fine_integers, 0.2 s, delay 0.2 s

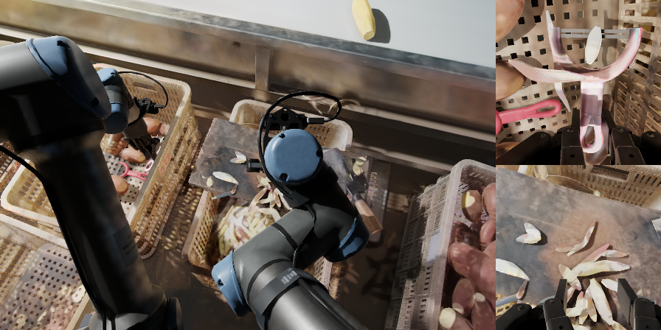R 492 43 406, 40 11 -91, 28 -96 0, 48. L 556 482 123, -17 -23 -96, -5 -97 24, 22. Camera 152 -1 1053, 44 15 -88, 30 -95 -1
49172,4289,40583,-29832,-4253,-6564,4829,55594,48158,12334,28871,-967,-2407,2205

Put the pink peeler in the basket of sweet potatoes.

49164,4294,40578,-29834,-4250,-6572,4826,55605,47727,5557,28872,-974,-2403,5
